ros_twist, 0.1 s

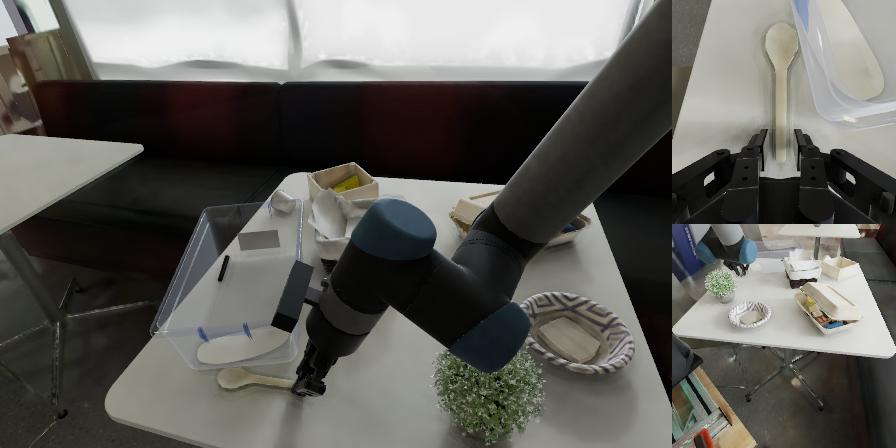R 563 248 25, 39 24 -89, 52 -85 0, 24. Camera 265 469 517, 57 -61 -55, -76 -64 -8

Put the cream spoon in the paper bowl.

twist: {linear: {x: 0.000, y: 0.000, z: 0.000}, angular: {x: 0.00, y: 0.00, z: 0.00}}
gripper: {position: 0.024}
